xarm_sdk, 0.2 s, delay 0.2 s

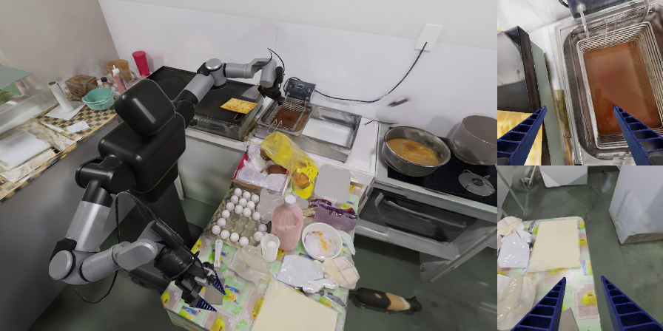R 486 -376 251, 79 -7 -61, -9 -100 0, 51. L 299 683 299, -3 55 -83, 96 -22 -18, 98. Camera 661 -565 1108, -26 64 -72, 93 38 0
right.set_servo_cartesian([486.0, -375.7, 251.5, 179.6, -52.1, -4.9])
right.set_gripper_position(422)
left.set_servo_cartesian([299.3, 682.6, 299.4, -168.0, -31.7, 70.9])
left.set_gripper_position(809)

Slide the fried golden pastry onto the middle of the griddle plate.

right.set_servo_cartesian([485.9, -375.5, 251.4, 179.6, -52.1, -4.9])
right.set_gripper_position(414)
left.set_servo_cartesian([241.4, 658.0, 306.4, -149.1, -34.3, 54.0])
left.set_gripper_position(819)
